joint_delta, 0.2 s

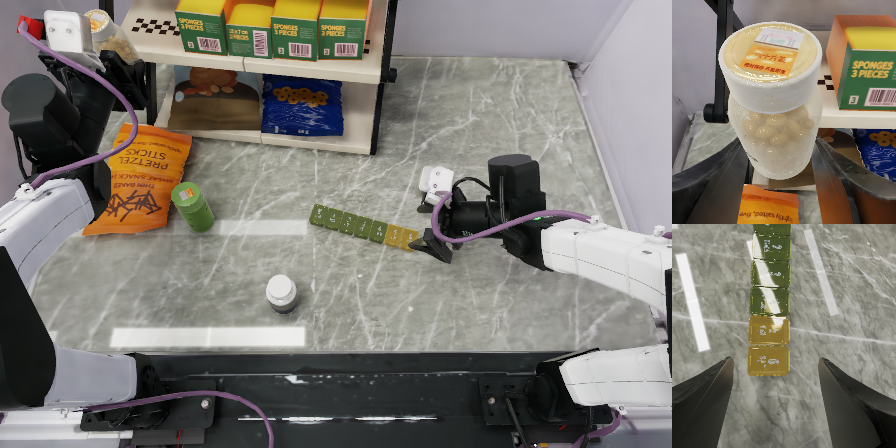R joints 15 84 32 7 -44 -42, 286 -126 76, 31 80 -51, 95 -28 13, 68. L joints 9 85 47 41 15 -1, 467 345 277, 99 -9 7, -9 -100 0, 49. Camera -52 32 755, 45 -2 -89, -1 -100 2

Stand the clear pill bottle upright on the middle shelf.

R500500500500500500499 L501514515520511495457
